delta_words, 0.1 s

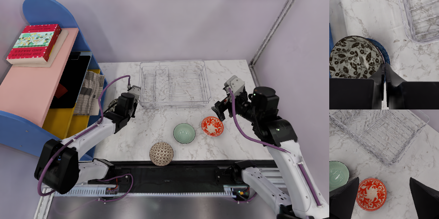R 220 584 370, -49 41 77, 77 -19 60, 84. L -211 752 446, -4 62 79, 93 30 -19, 2. Camera 858, -2 87 50, 100 3 0

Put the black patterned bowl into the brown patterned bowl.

R right 0 L up 44 tipaway 0 close 2
